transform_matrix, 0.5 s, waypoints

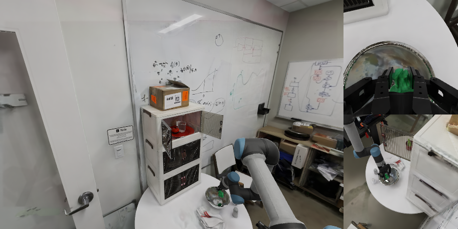R 639 -194 119, 46 -10 -88, -21 -98 0, 29. Camera 33 616 1107, 83 -47 -31, -50 -87 -1
matrix: 0.861 -0.211 0.462 0.639 -0.186 -0.977 -0.101 -0.194 0.473 0.001 -0.881 0.119; gripper: 0.029

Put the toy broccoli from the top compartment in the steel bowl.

matrix: 0.863 -0.210 0.460 0.639 -0.185 -0.978 -0.098 -0.193 0.471 -0.001 -0.882 0.095; gripper: 0.000
